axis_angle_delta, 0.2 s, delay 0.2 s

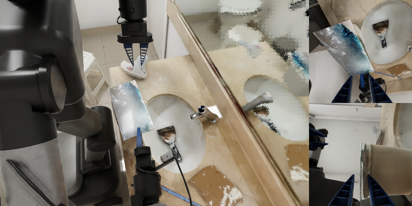R 199 -172 124, 10 99 3, 7 2 -100, 22. L 244 38 279, -8 -33 -94, 97 -23 0, 27. Camera 179 -461 740, 15 54 -83, 97 -25 1

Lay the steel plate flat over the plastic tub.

right position: -0.4 -3.5 0.3; rotation: -0.21 0.10 -0.97 11.1; gripper: 2.2
left position: 0.0 0.0 0.0; rotation: 0.96 -0.26 -0.07 0.1; gripper: 2.8
